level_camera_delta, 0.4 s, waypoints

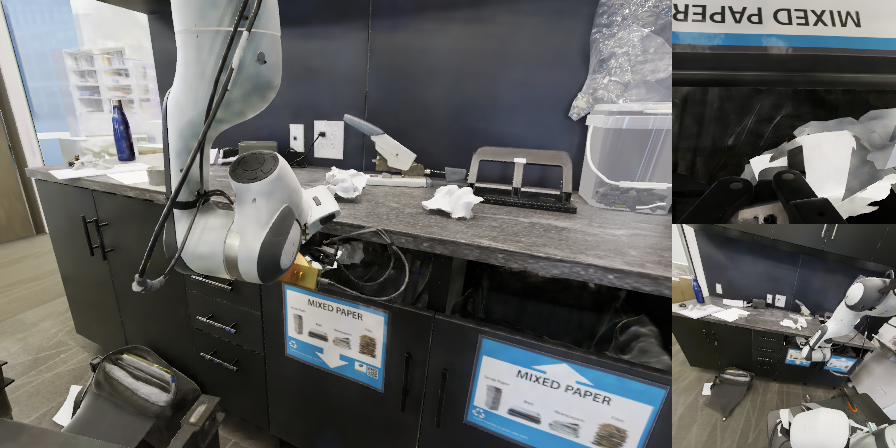R -42 316 667, 19 73 66, -94 -6 34, 46. Camera 223, 0 32 95, 100 -1 0

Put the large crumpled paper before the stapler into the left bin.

R535540575523502492460
